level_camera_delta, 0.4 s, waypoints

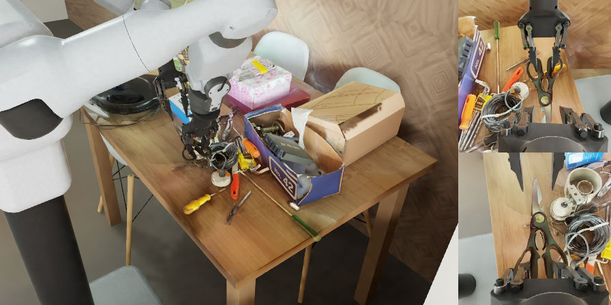R -89 763 1013, -17 94 30, 90 3 43, 36. L -140 715 1113, 25 82 -52, -90 0 -43, 43. Camera 902, 0 61 80, 100 0 0

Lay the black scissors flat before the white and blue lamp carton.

R500500501500500500464 L517553469495498508501
